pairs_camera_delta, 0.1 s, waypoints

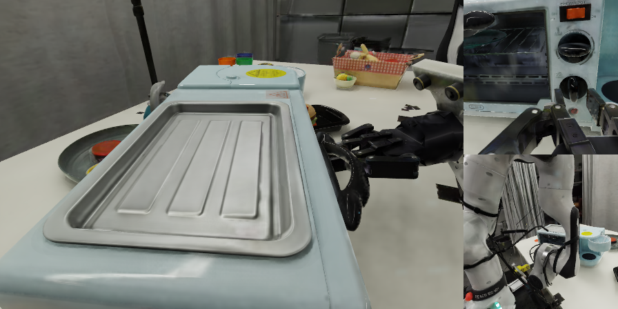R 145 7 402, -98 21 7, -3 -43 90, 31. Camera 315, -4 -87 -49

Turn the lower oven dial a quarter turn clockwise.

position x=+0 y=+5 z=+9 rotation rx=+3.5 ry=-0.4 rz=+1.1 grip=-1
